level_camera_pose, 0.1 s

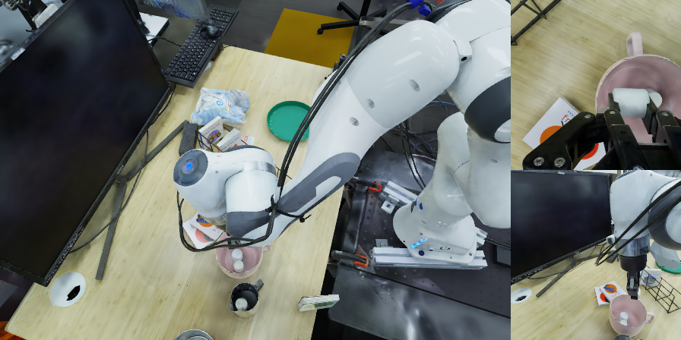R -36 828 321, 22 97 4, 10 2 -99, 27. Camera 972, 0 85 52, 100 0 0
R491707330522597504510502401027

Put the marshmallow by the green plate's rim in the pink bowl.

R489709326527596502508500400027
